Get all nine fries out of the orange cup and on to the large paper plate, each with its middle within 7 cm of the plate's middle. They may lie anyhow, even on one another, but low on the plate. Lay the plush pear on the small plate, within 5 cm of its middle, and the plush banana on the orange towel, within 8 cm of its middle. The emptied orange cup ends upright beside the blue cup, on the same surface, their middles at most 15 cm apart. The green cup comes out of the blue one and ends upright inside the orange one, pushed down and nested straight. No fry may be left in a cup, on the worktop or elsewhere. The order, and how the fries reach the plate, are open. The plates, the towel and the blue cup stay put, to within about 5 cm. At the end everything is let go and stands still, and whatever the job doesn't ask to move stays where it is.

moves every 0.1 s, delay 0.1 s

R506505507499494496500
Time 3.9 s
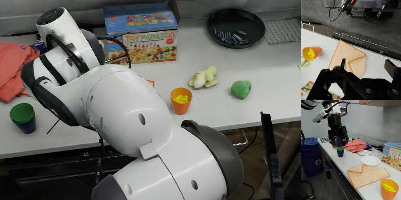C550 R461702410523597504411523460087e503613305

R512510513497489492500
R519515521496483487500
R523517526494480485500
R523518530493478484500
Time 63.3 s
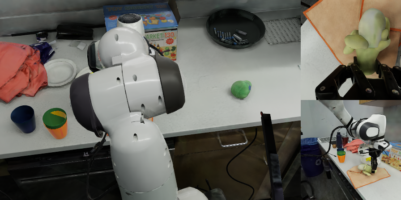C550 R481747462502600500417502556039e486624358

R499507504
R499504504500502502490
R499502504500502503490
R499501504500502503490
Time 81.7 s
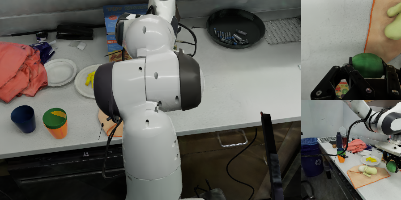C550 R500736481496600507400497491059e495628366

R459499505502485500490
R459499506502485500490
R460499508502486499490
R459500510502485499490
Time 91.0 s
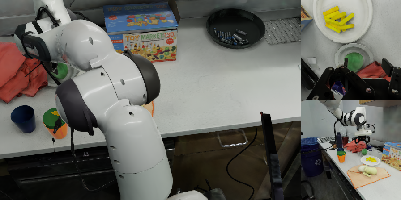C550 R414728481491598515452509413077e475636369

hold
hold
hold
hold
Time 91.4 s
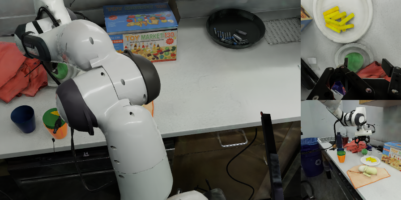C550 R414728481491598515452509413077e475636369

hold
hold
hold
hold
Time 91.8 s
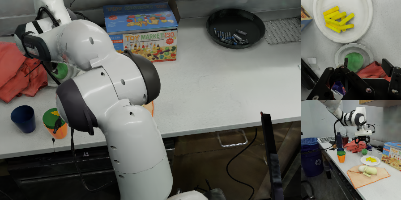C550 R414728481491598515452509413077e475636369

hold
hold
hold
hold
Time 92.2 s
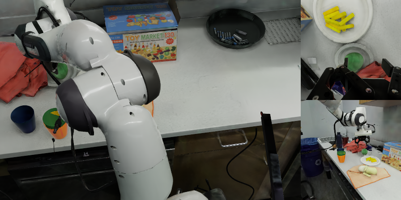C550 R414728481491598515452509413077e475636369

done
